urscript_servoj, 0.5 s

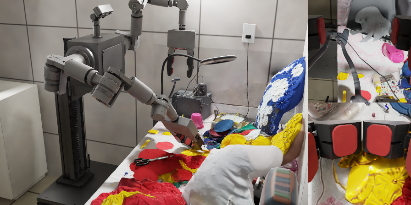R joints -13 78 141 56 -24 21 -72, 564 -5 9, 22 58 -78, 94 -34 0, 1. L joints -79 108 -79 90 -21 83 -84, 354 436 289, -1 -3 -100, 100 3 -1, 106. Camera 939 -1679 890, -32 88 -34, 94 34 0
servoj([-0.2204, 1.3535, 2.4623, 0.9827, -0.4267, 0.3698, -1.2605]) # right
rq_move(252) # right
servoj([-1.3729, 1.8800, -1.3822, 1.5780, -0.3684, 1.4480, -1.4637]) # left
rq_move(0) # left

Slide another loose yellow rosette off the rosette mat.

servoj([-0.2132, 1.3547, 2.4475, 1.0125, -0.4273, 0.3372, -1.2401]) # right
rq_move(255) # right
